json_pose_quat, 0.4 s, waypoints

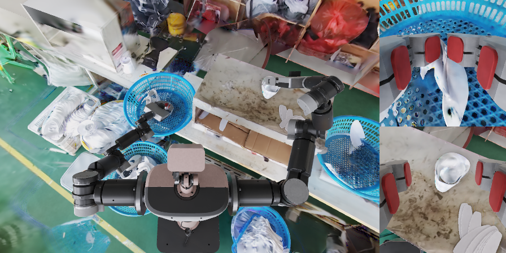R 545 -462 197, 67 0 -74, 0 -100 0, 106. L 730 147 -298, 70 -31 -64, -54 -82 -19, 10. Camera -165 -9 1028, 47 0 -88, 0 -100 0
{"right": {"position": [0.545, -0.462, 0.197], "rotation": [0.002, 0.933, 0.002, 0.360], "gripper": 0.106}, "left": {"position": [0.730, 0.147, -0.298], "rotation": [0.036, 0.855, -0.298, 0.423], "gripper": 0.010}}

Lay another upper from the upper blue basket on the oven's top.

{"left": {"position": [0.703, 0.149, -0.298], "rotation": [0.037, 0.857, -0.305, 0.413]}}
